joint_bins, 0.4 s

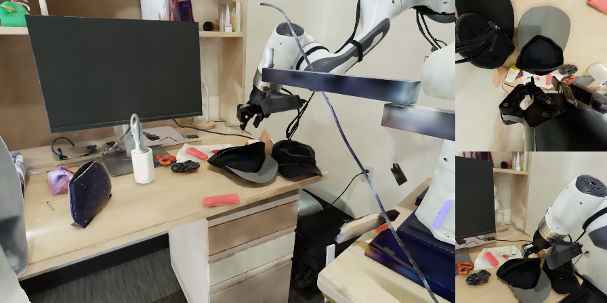R joints -70 47 83 -135 -98 131 88, 572 94 180, 49 -10 -87, 18 98 -1, 50. Camera -75 752 446, 70 -61 -37, -65 -76 0

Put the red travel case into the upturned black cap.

134 130 128 143 160 120 103 146
